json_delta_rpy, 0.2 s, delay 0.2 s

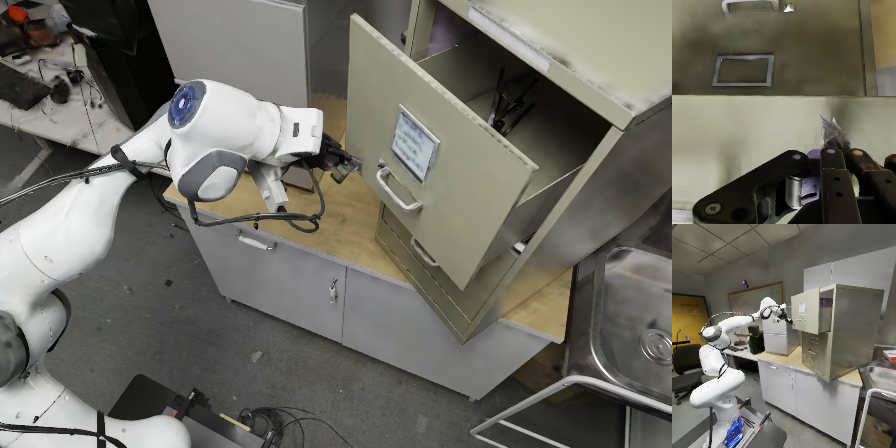R 624 -139 488, 57 -49 -67, 62 78 -5, 0. Camera 114 -339 1104, 50 23 -83, 44 -90 1

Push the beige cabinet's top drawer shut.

{"arm": {"position": {"x": 16.5, "y": -10.2, "z": -0.2}, "rotation": {"roll": -0.2, "pitch": -0.6, "yaw": -0.3}}}
